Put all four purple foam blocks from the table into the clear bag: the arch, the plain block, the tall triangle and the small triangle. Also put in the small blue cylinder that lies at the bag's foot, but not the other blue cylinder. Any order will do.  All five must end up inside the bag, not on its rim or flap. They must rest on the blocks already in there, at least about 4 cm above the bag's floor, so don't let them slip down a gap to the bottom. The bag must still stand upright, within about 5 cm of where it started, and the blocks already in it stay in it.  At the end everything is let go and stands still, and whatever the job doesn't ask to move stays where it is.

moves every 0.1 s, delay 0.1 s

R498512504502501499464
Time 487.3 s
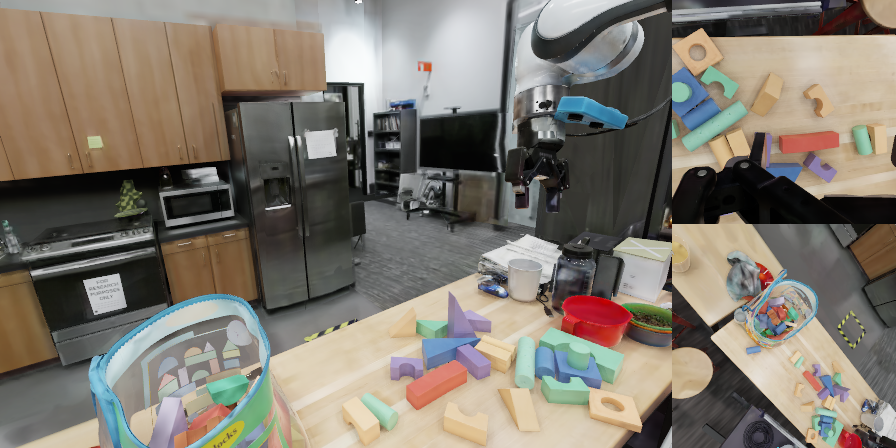C516 R588544391488594468412475458088e654479310

R495525507503501498464
R492538511505502498467
R491546513506502497476
R491548514507502496485
R492549514507503495494
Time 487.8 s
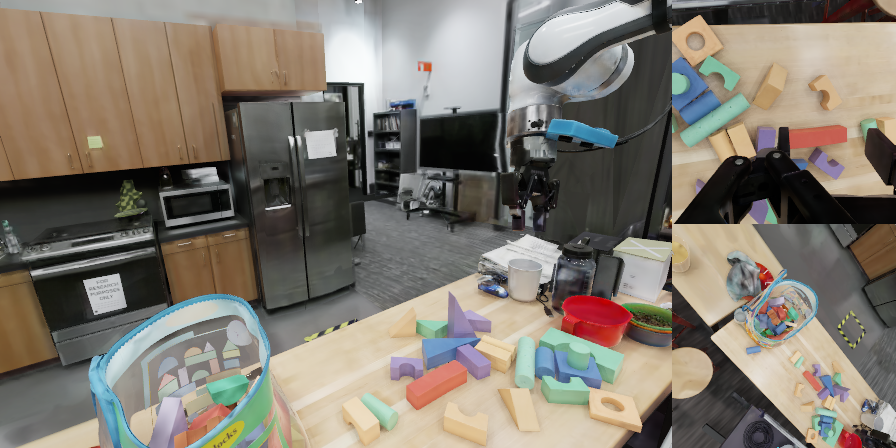C516 R585558395489596473412478459052e652479311

R492548514507503495500
R493547514507504496500
R493547514508504496500
R493548515508504496500
R494547514508504496500
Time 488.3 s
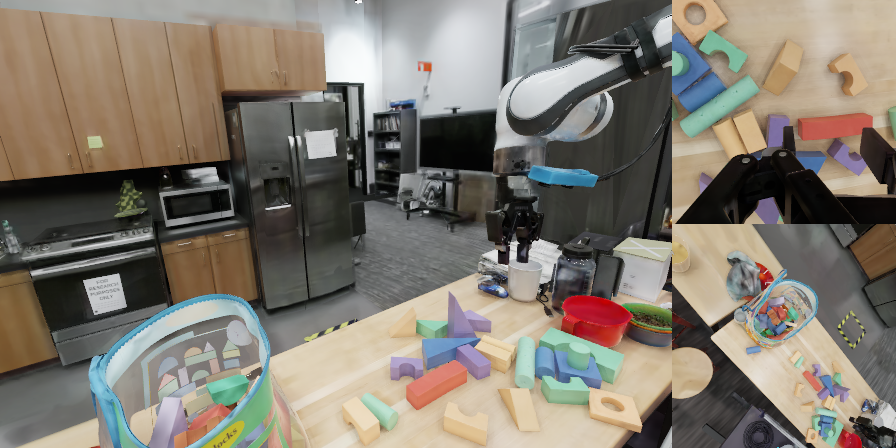C516 R581575399492598480410484459053e648477315

R493547514507504496500
R493548514507504495500
R493547514507504495500
R493548514507504496500
R493548514508505496500
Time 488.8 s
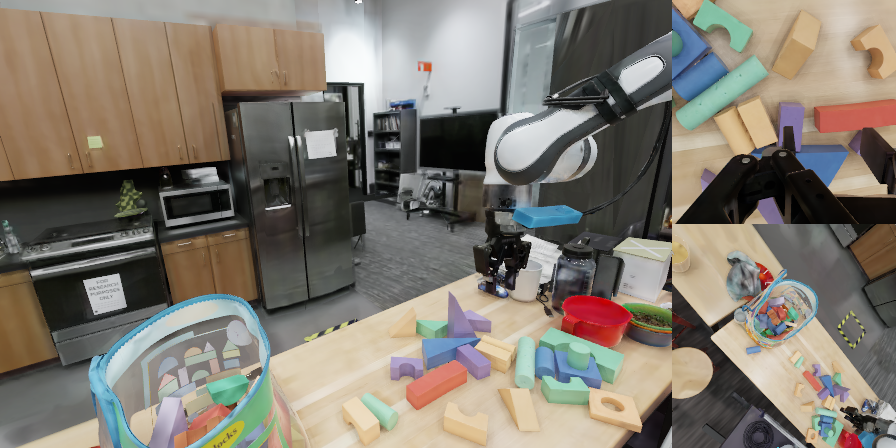C516 R578592403495599488408490461053e642475322

R494548514507504496500
R494548513507504496500
R494548513507504496500
R495546512507504497500
R496535510505503497500
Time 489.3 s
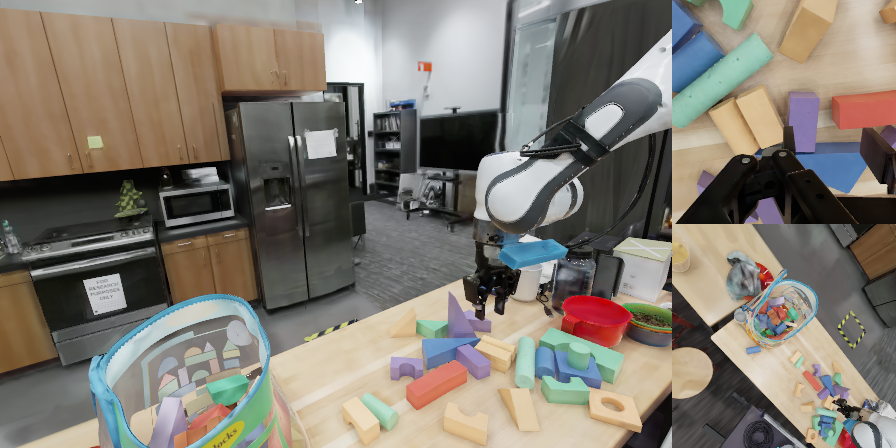C516 R576608406498600495407496464053e635475331

R498530508504503498500
R498525508504503499500
R499522507503503499500
R500520506503502499500
R500517505503502499500
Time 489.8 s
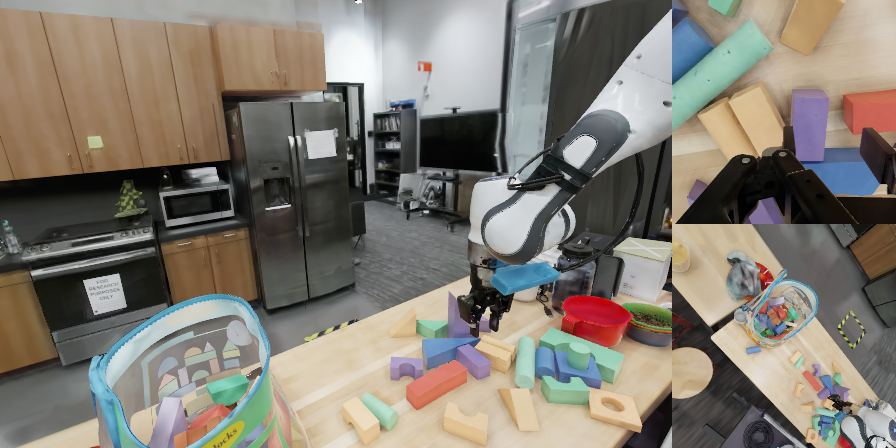C516 R575618408499600498406498465053e629475339

R500514505502502499500
R500512504
R500511505
R500510505503502500500
R500510505503502500500
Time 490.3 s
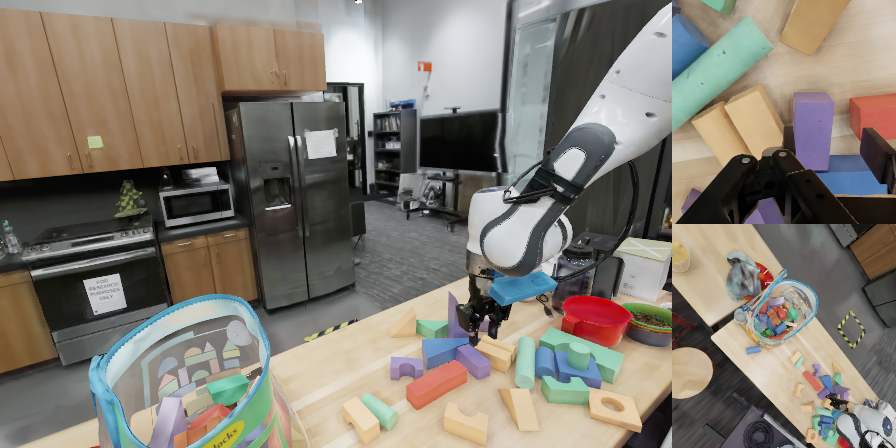C516 R575623408499600499406499466053e625476343

R500507504
R501504503
R501502503
R501500503
R501500503
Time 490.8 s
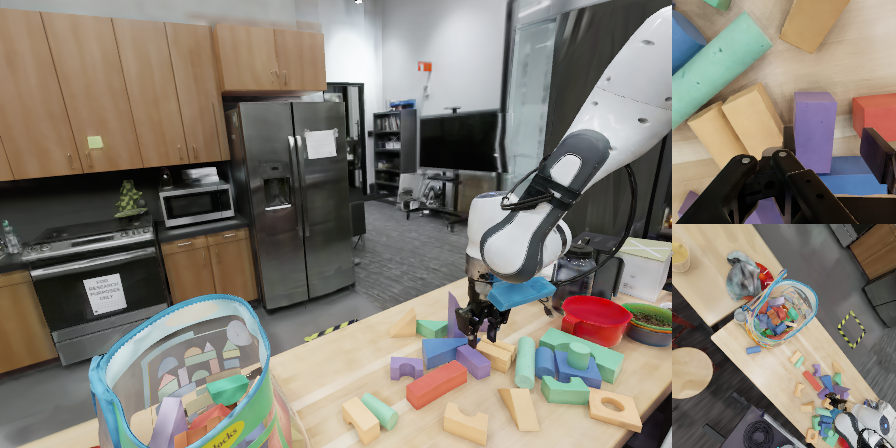C516 R574624409499600500406499466053e624477345

R501500503
R501500502
hold
hold
hold
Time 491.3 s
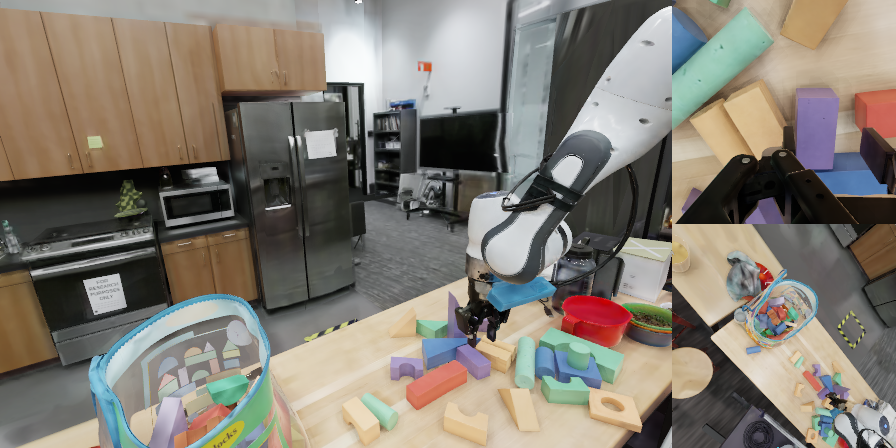C516 R575624409499600501406500467053e624477345

hold
hold
R500510498
R501521495
R501529495
R501531496
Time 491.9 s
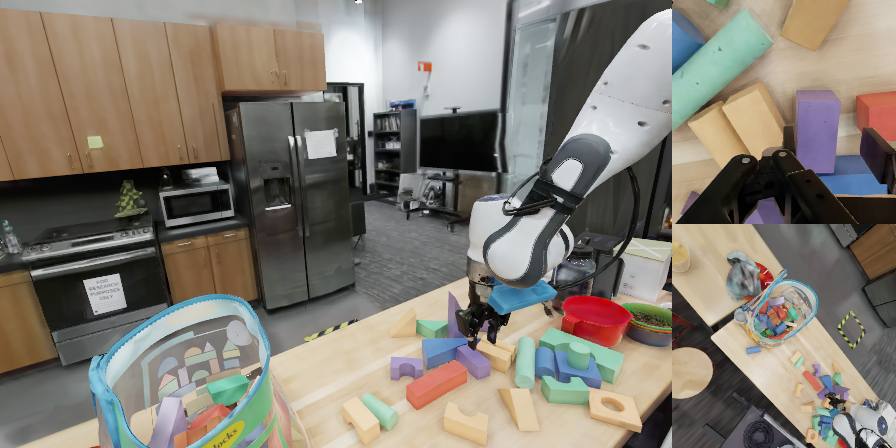C516 R575629408499600502406500467053e622478348

R500528499
R499524501
R498519502
R498515503
R498512504
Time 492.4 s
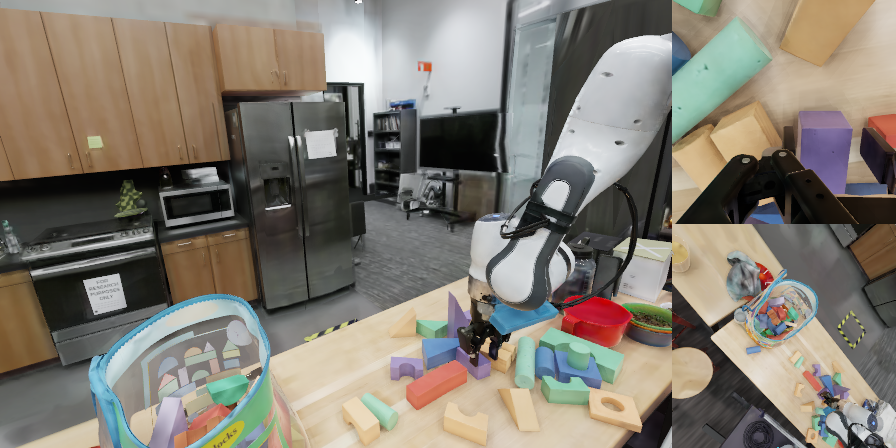C516 R575636407499600501406500467053e618480354

R498511505
R498511505
R498510506
R498508506
R499505506
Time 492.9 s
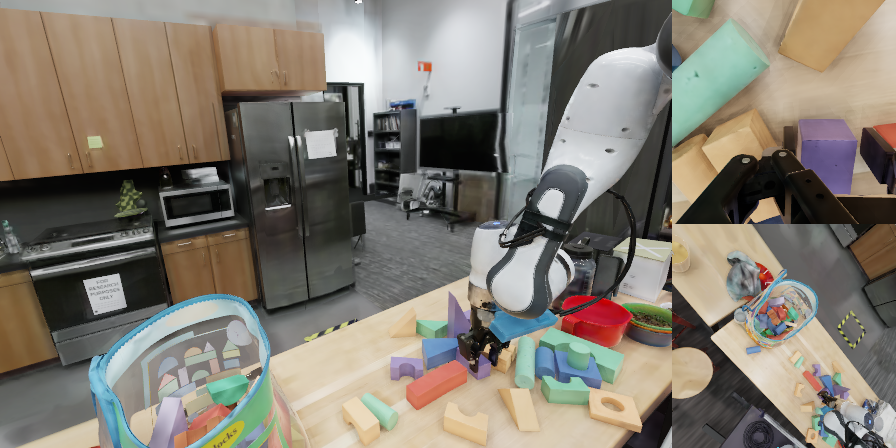C516 R575639406499600501406499467053e616481357

R499503506
R499501506
R499501506
R499501506
R500501505
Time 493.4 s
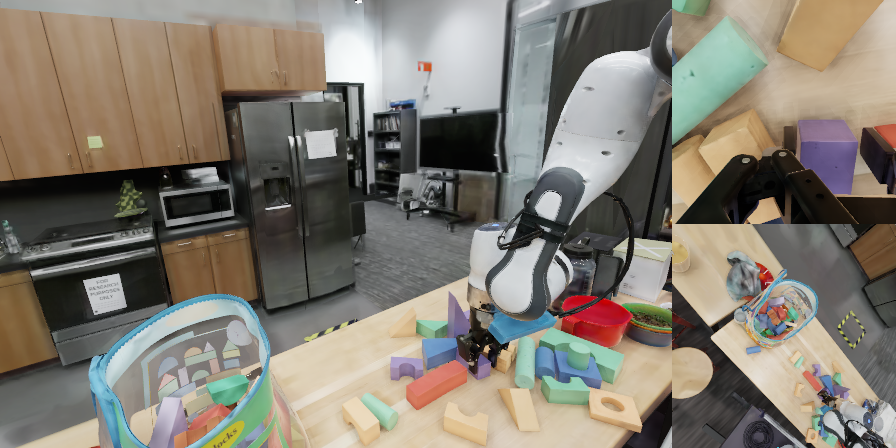C516 R575640407499600501406499467053e616482358

R500501503
hold
hold
hold
hold
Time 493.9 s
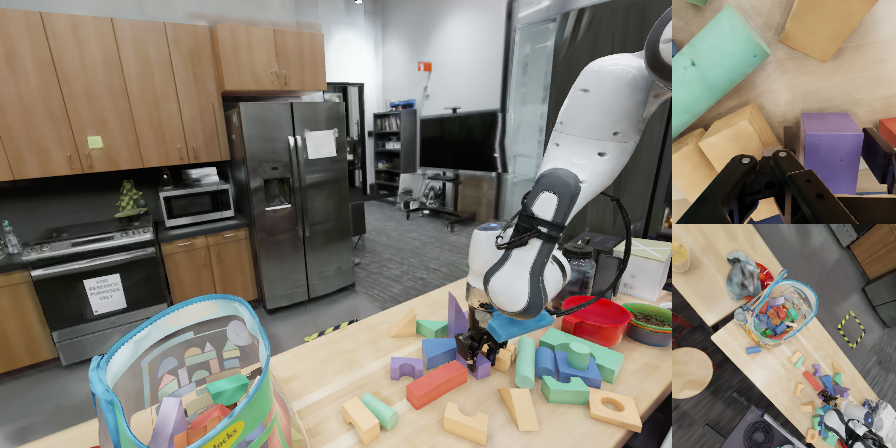C516 R575640408499600501406500467053e615482359

hold
hold
hold
hold
hold
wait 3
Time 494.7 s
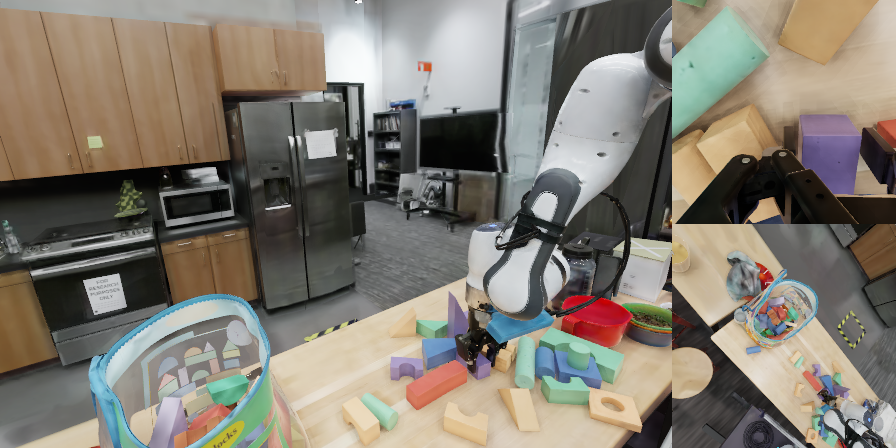C516 R575641408499600501406500467053e615482358

hold
hold
R500499500500500500460
R500499500500500500460
R500499500500500500460
R500499500500500500460
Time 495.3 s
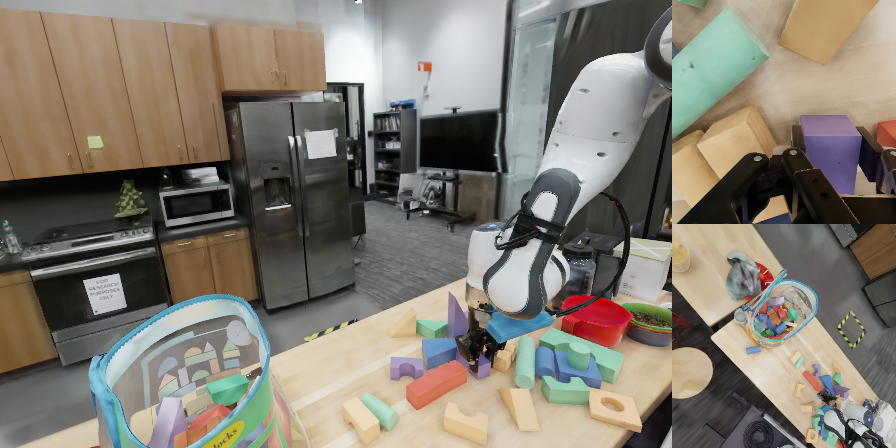C516 R575640408500600501406500467032e615482358

R501499500500500500468
R501499500500500500469
R501499500500500500469
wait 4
R500485500
R500471500
R498449499
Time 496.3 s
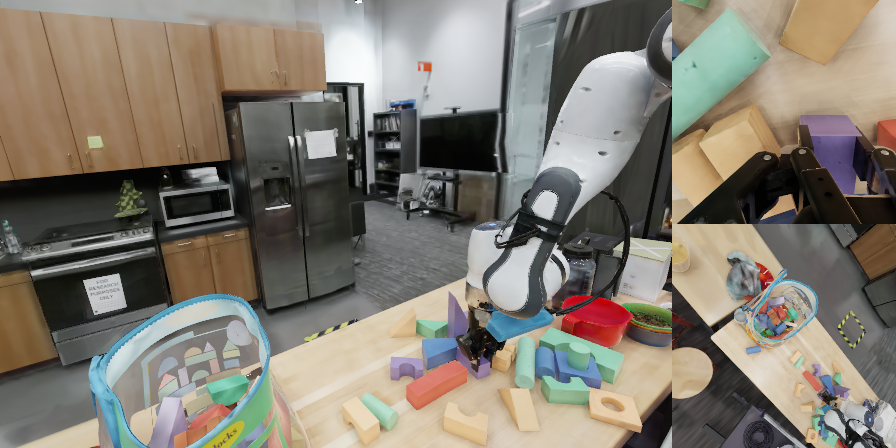C516 R575639408500600500406500467032e618481355

R495431498500502501490
R486422493500505503490
R477418487500508504490
R469421482500511505490
R465425479500513505490
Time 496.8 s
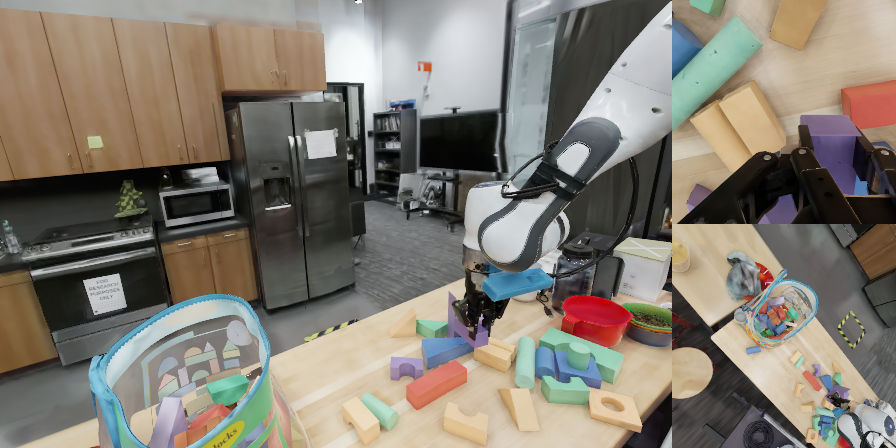C516 R569610406498600500403498475032e630475336

R461430479499514506490
R459433479499514505490
R457435480498514505490
R455437481498514505490
R452439481497514505490
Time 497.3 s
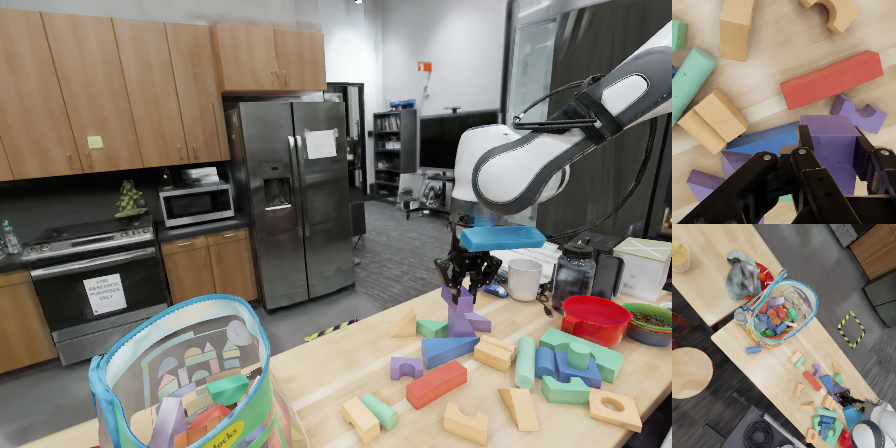C516 R557586399492600499401492491032e639475322

R450441481497514505490
R447443481497514505490
R445444481496515504490
R442447480496515504490
R440448480495514504490
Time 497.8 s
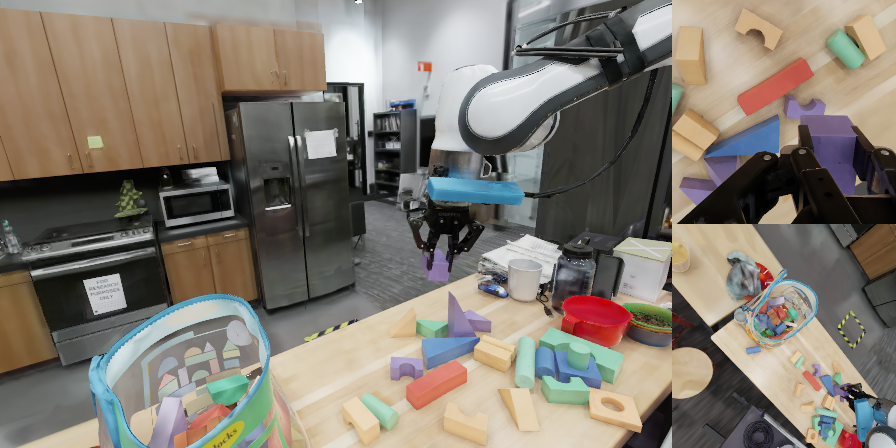C516 R540563391486599499401486508032e641476318

R436452480495514504490
R433455481494514504490
R429460482494514504490
R425463482493514504490
R429471484493512504490
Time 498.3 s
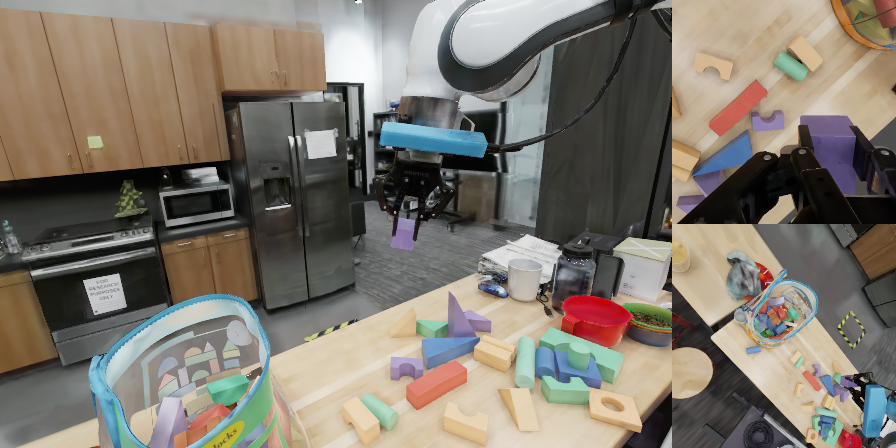C516 R521543381481598500405481526032e637475319

R433478487493511503490
R438484489493510503490
R451492495494507502490
R452495495495507501490
R450496495495507501490
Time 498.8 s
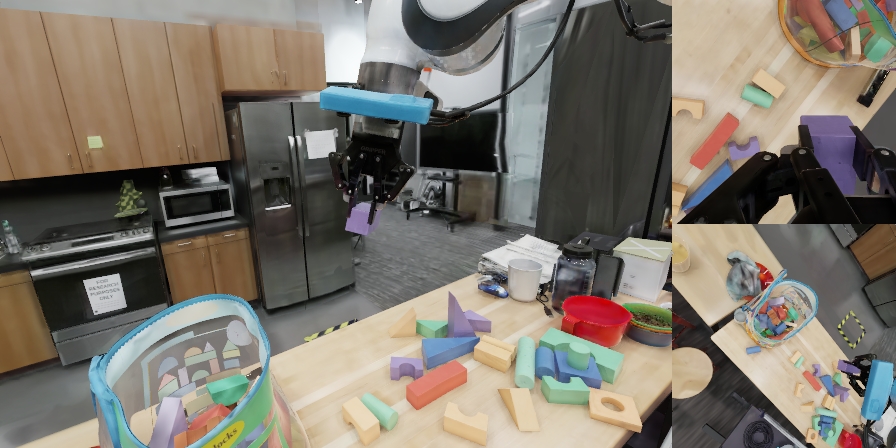C516 R503534374476597497410479538032e628475326

R445495492495508501490
R452497494496506501490
R450501494496507501490
R448504494495507502490
R442506492495508502490
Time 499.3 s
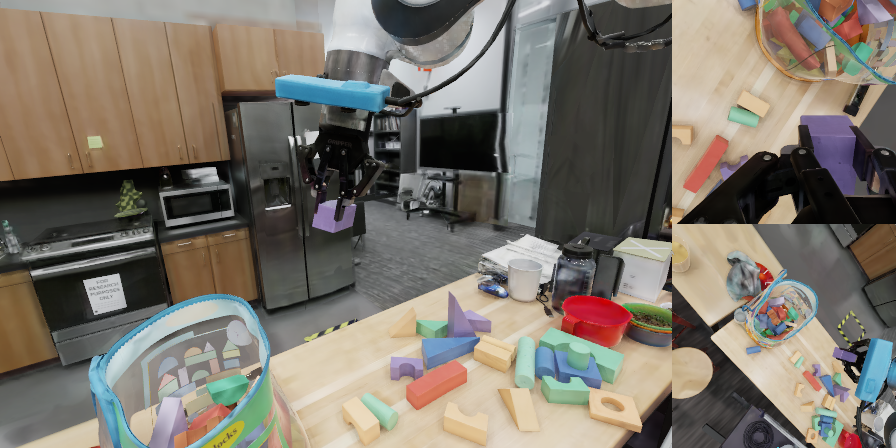C516 R491531369474597497414479546032e621476332

R449507495495506502490
R446512495495507503490
R444516495495507503490
R439519493495508504490
R446517495496506504490
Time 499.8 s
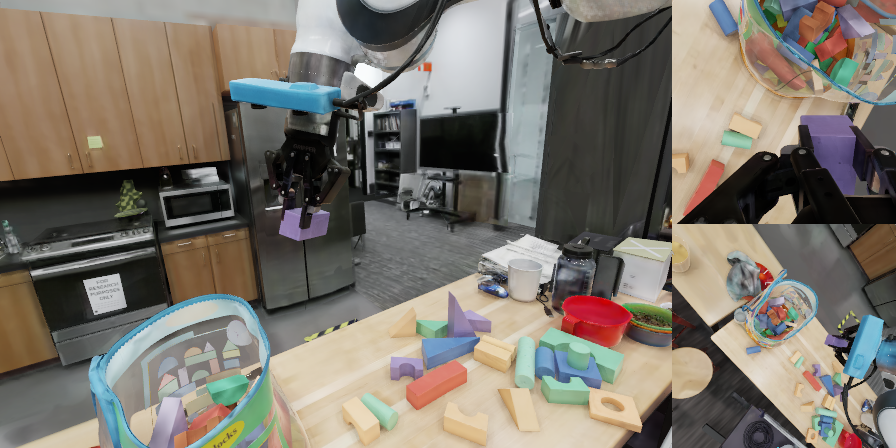C516 R477534364474596495418480554032e612479339

R445522495496507505490
R445526495495508505490
R442530494495508505490
R450527495495506505490
R450531496495507505490
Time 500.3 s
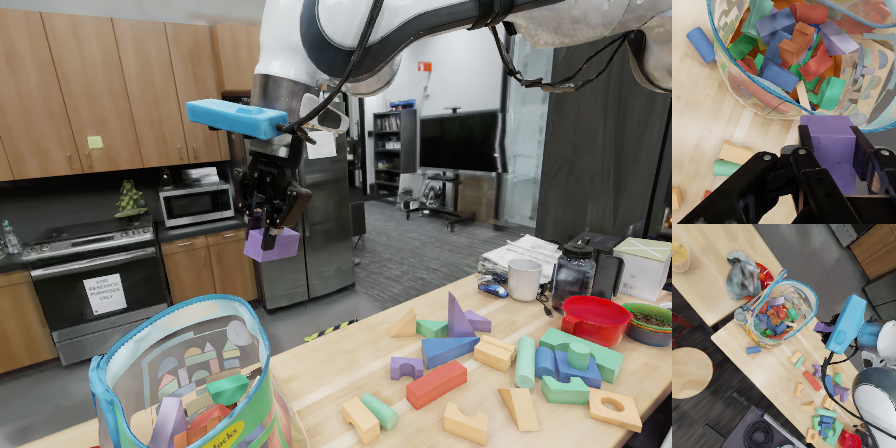C516 R464541360471596494423480561032e602483344

R451534496495508505490
R449538496495509505490
R456534497496507505490
R456537497496507505490
R457540498496507505490
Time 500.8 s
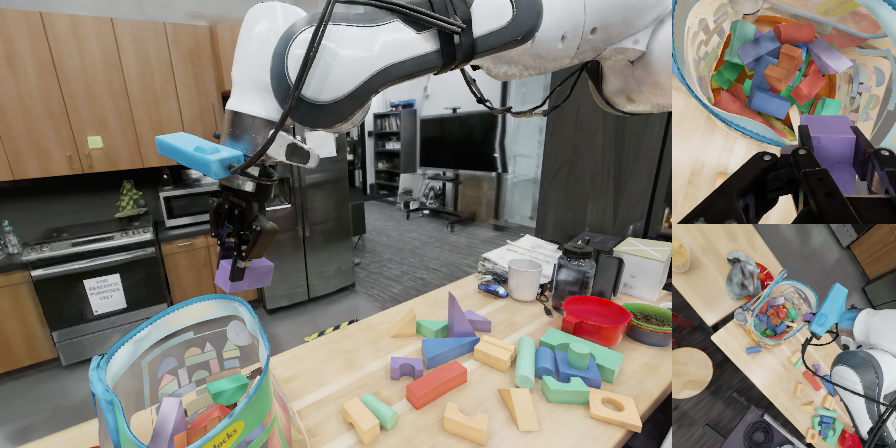C516 R455549357468595494429481567032e595488347

R455544498495508505490
R461538499496507504490
R461542499495507505490
R461544499495508505490
R460549498495509505490
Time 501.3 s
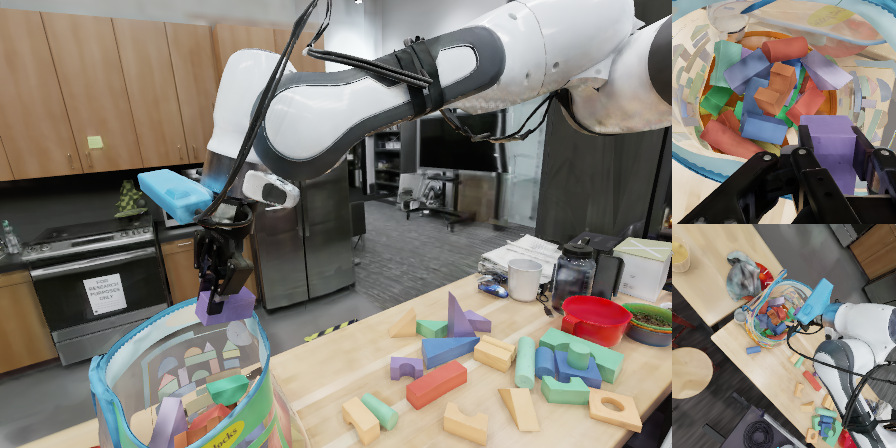C516 R446561355466594492435482574032e588493349

R466542499496507504490
R466544498497505504490
R466546499498504504490
R464550499498504504490
R468544499498503504490
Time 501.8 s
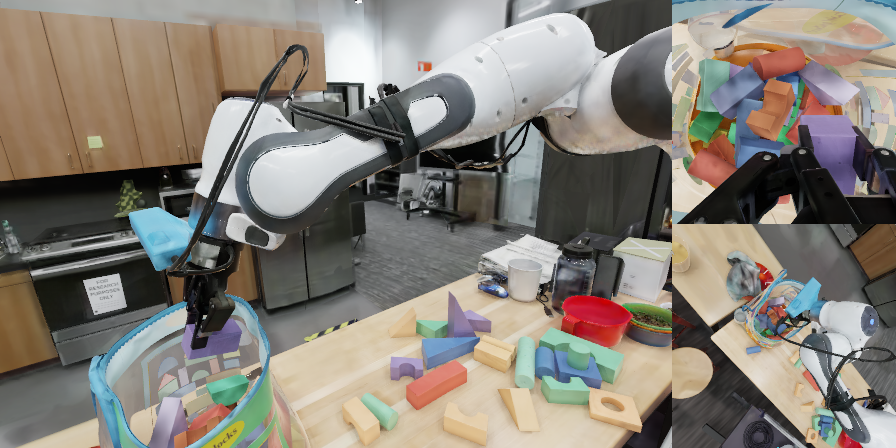C516 R439574353464593492439483578032e581499350

R468547499498503504490
R467549499499502503490
R467551499499502503490
R469545499499502503490
R470543499499502504490
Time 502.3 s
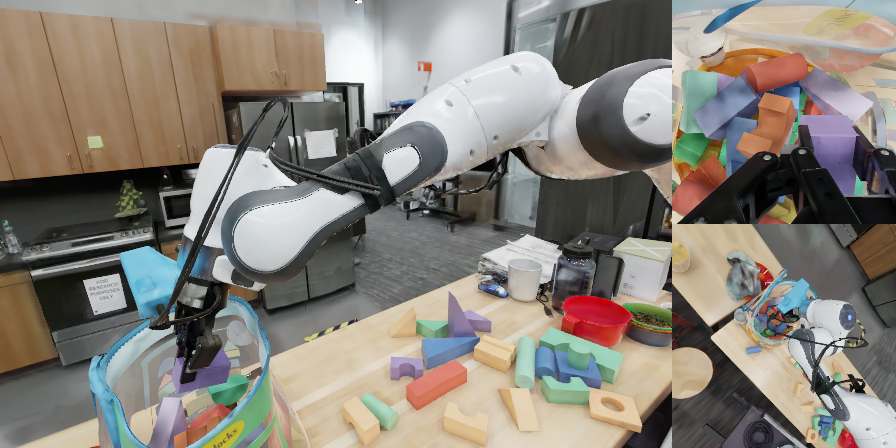C516 R433587352464593491440484578032e574507350

R472538501499501504490
R474535501499501504490
R477532501500501503490
R478529501500501503490
R480527501500501503490
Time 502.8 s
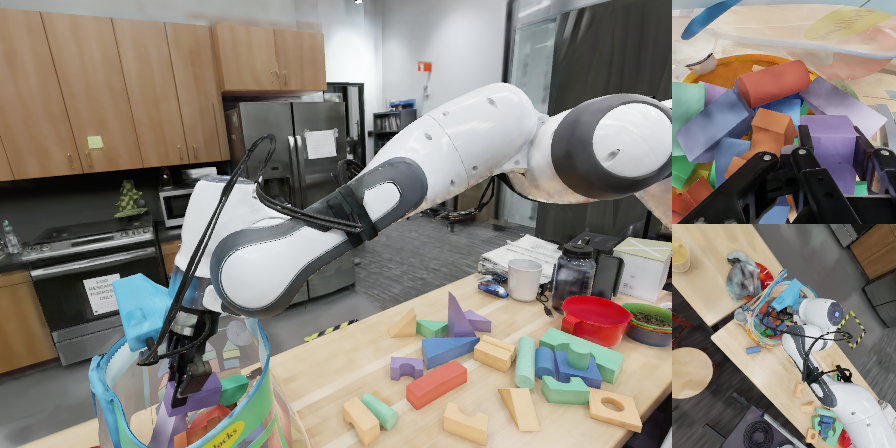C516 R429596351464593491440484578032e569513350

R481525501500501503490
R482524501500502503490
R483524501499502503490
R484524501499502503490
R485522501499501503490
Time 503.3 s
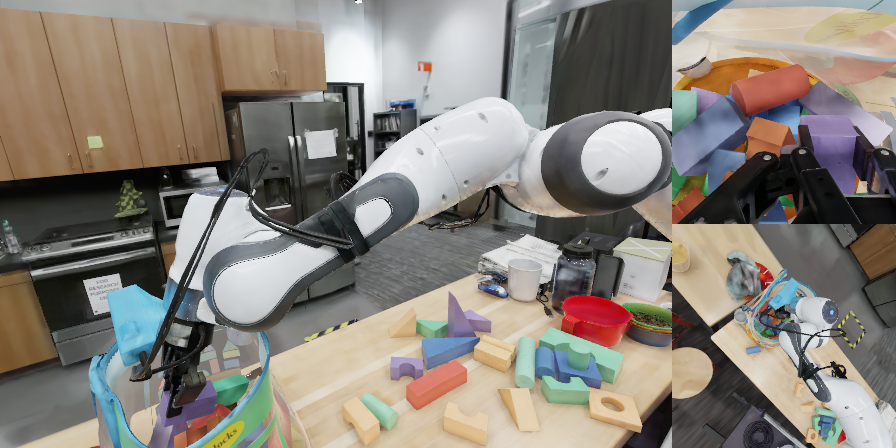C516 R426599351464593491440484579032e567517350

R486520502500501503490
R487518502500501503490
R488516502500501503490
R489516502500501503490
R489515502500501503490
